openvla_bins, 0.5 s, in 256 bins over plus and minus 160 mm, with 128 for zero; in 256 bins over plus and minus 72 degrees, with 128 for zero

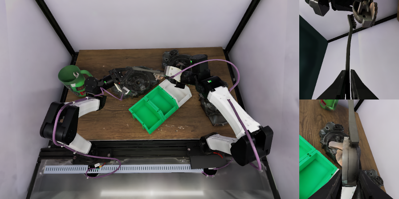R 90 -119 782, -69 -21 69, 21 -97 -9, 22. L -91 -142 763, 88 -48 -4, 5 1 100, 6. Camera 916, -2 -46 -89

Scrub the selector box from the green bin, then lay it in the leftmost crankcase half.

128 128 129 128 128 128 0 123 129 128 128 128 127 0
